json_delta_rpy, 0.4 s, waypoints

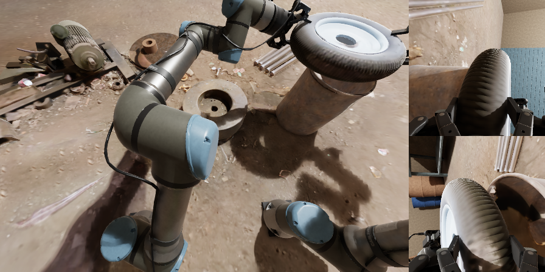R 527 -648 438, 56 67 -48, -33 -35 -88, 73. L 631 -371 436, 12 -92 -38, 7 -37 93, 74. Camera 63 28 772, 44 -2 -90, -7 -100 -1

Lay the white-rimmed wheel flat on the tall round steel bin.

{"right": {"position": {"x": -8.4, "y": -49.1, "z": -12.6}, "rotation": {"roll": -0.1, "pitch": -0.6, "yaw": 0.5}, "grip": 0.72}, "left": {"position": {"x": -11.6, "y": -49.1, "z": -11.5}, "rotation": {"roll": 0.0, "pitch": -0.4, "yaw": 0.6}, "grip": 0.72}}
